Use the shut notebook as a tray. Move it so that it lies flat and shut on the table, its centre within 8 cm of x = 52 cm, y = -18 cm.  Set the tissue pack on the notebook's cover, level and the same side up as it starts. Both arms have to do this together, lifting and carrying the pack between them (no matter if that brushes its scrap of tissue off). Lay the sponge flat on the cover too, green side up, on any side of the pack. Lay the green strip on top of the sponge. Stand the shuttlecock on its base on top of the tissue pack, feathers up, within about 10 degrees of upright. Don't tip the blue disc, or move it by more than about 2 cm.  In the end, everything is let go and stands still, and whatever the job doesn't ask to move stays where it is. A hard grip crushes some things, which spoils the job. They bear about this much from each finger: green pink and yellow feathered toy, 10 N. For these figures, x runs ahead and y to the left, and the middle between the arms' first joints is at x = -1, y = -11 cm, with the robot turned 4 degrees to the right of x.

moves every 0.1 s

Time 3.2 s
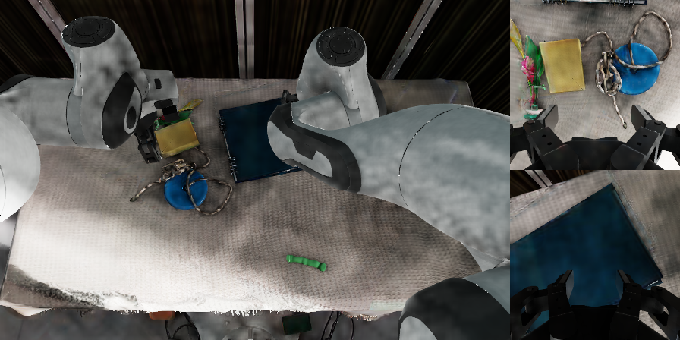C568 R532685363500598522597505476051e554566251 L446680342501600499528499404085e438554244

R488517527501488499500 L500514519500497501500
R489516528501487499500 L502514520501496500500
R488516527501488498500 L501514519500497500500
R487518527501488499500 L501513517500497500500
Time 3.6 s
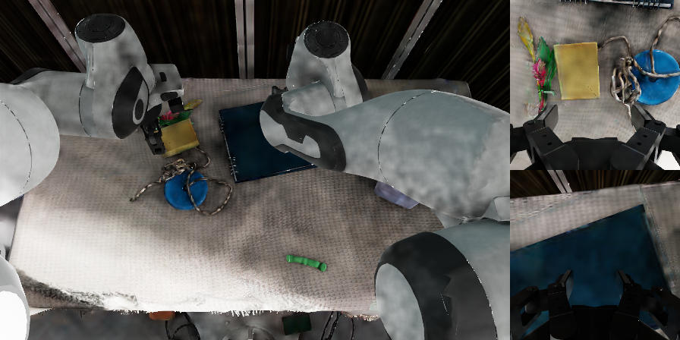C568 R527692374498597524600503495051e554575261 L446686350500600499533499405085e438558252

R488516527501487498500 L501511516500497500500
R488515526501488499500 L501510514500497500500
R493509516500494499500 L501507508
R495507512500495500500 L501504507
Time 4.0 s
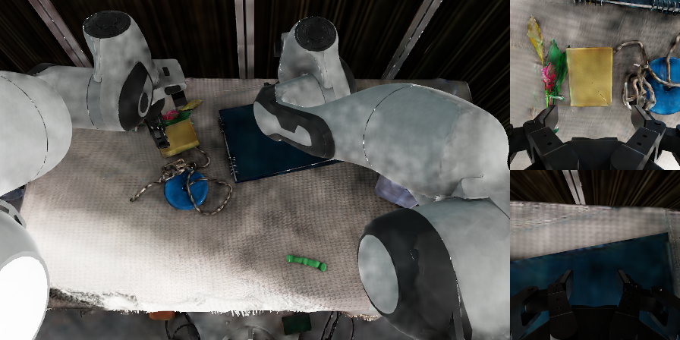C568 R524697382496597524600502508051e554584267 L446689354500600499535499407085e438561257

R495506512501493499500 L501503505
R493509514501494500500 L500505506500499501500
R495510512500495499500 L500506505
R497505509500496499500 L501503505
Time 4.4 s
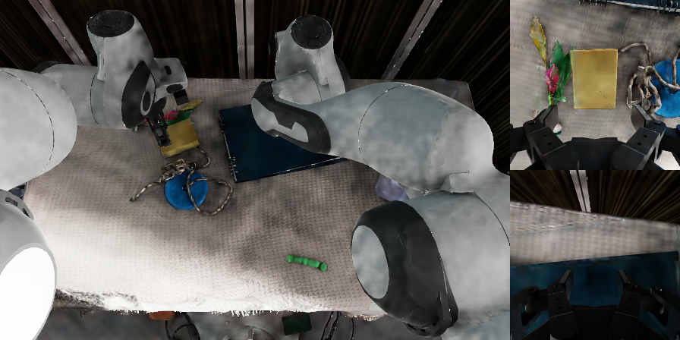C568 R522700387495597525599501517051e554589270 L447690356500600500536500407085e439562258

R497503507500497500500 L501502504500499500500
R497504506500497500500 L500503503
R497505506500497500500 L500503503
R497504507500497499500 L500503503
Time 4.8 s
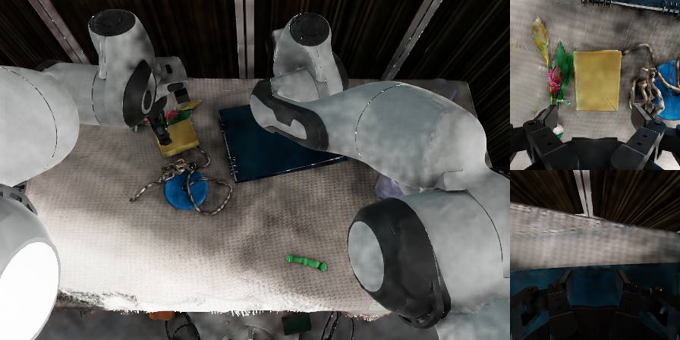C568 R521702389495597525598500521051e553591272 L447691357500600500537500407085e439563259

R497504506 L500502504
R498503504 L501502502
R499502502 L501502501
hold
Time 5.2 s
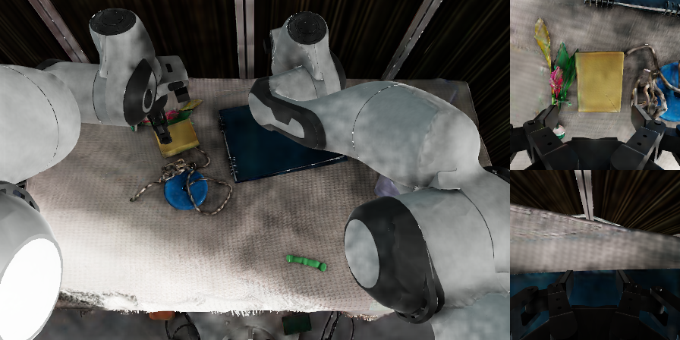C568 R520703390495597525598500522051e553594273 L447692358500600500537500407085e439564260

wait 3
R500502503500499500500
R501504505
R501505506
R501505506500499501500
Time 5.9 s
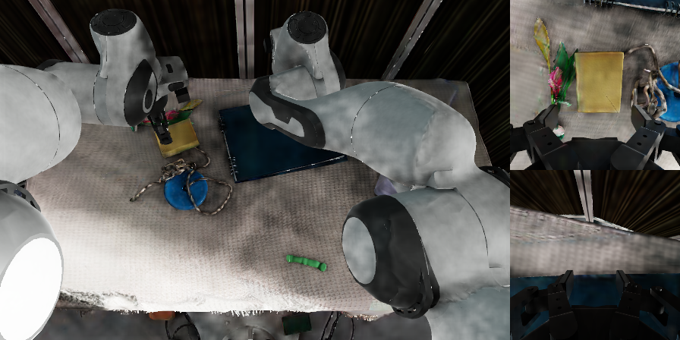C568 R520704392495597525597500523051e553596274 L447692358500600500537500407085e439564260

R500504506
R500505506500499500500
R500505506
R500505506500499500500
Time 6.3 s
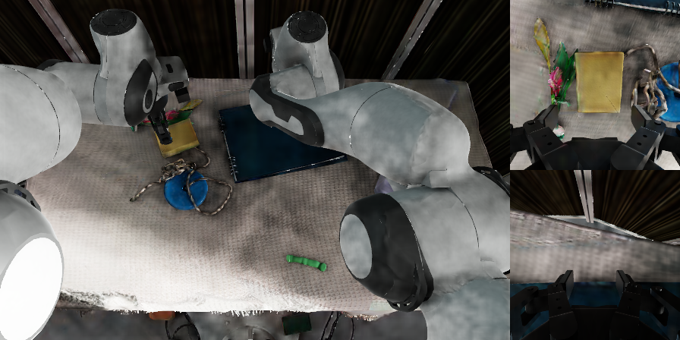C568 R520706394494597525597500524051e553599275 L447692358500600500537500407085e439564260

R501504506
R501505506500499500500
R500505506
R500505506500499500500
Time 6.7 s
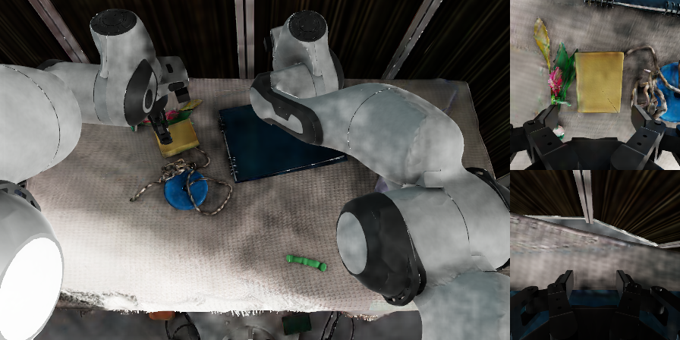C568 R521708397494597525597500525051e553602276 L447692358500600500537500407085e439564260

R500505504
R500506501
R499506500
R500504500
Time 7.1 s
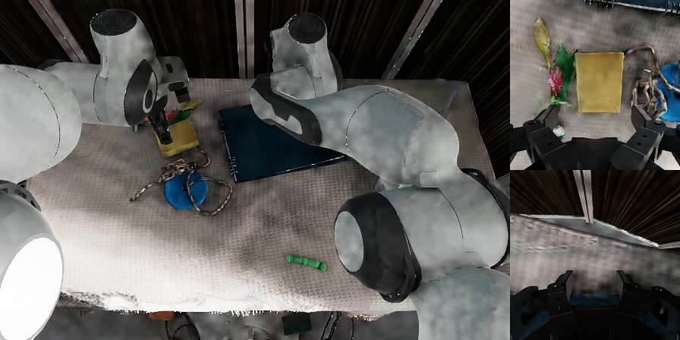C568 R521710397494597525597500525051e553604277 L447692358500600500537500407085e439564260

R500503501
R500505501
R500506501
R500507501
R500500500
